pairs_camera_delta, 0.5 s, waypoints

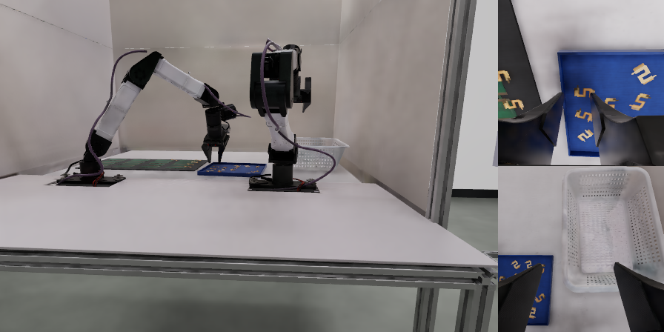R 149 -214 1093, 14 26 96, 99 3 -15, 94. L -136 -27 1188, 3 82 57, 98 8 -16, 37. Camera 226, 0 -98 -18

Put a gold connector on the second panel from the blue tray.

R: position x=-1 y=+0 z=+0 rotation rx=+0.4 ry=-0.3 rz=+0.1 grip=-1 | L: position x=+10 y=-6 z=-3 rotation rx=-0.3 ry=+0.1 rz=-1.6 grip=-1
